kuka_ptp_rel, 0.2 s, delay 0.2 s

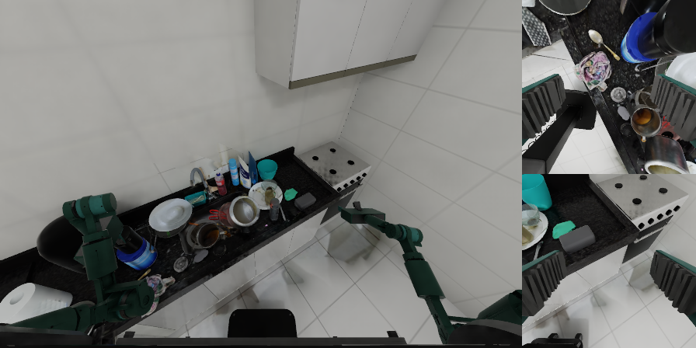R joints -102 79 115 -98 25 44 -12, 562 -456 279, 75 2 -66, 1 -100 -1, 80. L joints 62 97 -115 -109 36 127 -71, 307 562 365, -2 20 -98, 99 14 1, 80. Torso joints 365. Base. Head 0 45. Camera 61 -2 1041, 71 0 -71, 0 -100 -1

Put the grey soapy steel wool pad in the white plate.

SET_base({forward 9.8, left -2.3, turn_left -0.62})
